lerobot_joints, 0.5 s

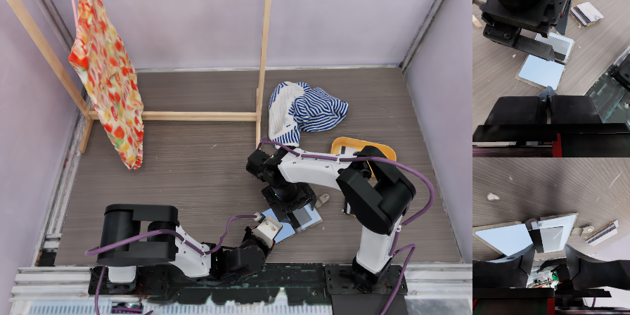R joints 47 104 61 -55 15 21, 182 -151 27, 8 -27 -96, 44 -85 28, 66. L joints -88 106 30 43 -40 -24, 109 -68 19, 65 -63 -42, -68 -73 5, 0. Camera -172 0 960, 50 2 -87, 0 -100 -3
{"right_j1.pos": 46.8, "right_j2.pos": 104.4, "right_j3.pos": 61.0, "right_j4.pos": -55.1, "right_j5.pos": 14.7, "right_j6.pos": 21.4, "right_grip.pos": 76, "left_j1.pos": -88.0, "left_j2.pos": 106.0, "left_j3.pos": 30.4, "left_j4.pos": 43.3, "left_j5.pos": -39.5, "left_j6.pos": -24.4, "left_grip.pos": 0}

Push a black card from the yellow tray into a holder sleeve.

{"right_j1.pos": 45.0, "right_j2.pos": 103.1, "right_j3.pos": 61.8, "right_j4.pos": -54.5, "right_j5.pos": 15.7, "right_j6.pos": 19.5, "right_grip.pos": 75, "left_j1.pos": -87.7, "left_j2.pos": 106.5, "left_j3.pos": 30.0, "left_j4.pos": 40.7, "left_j5.pos": -38.1, "left_j6.pos": -24.3, "left_grip.pos": 0}
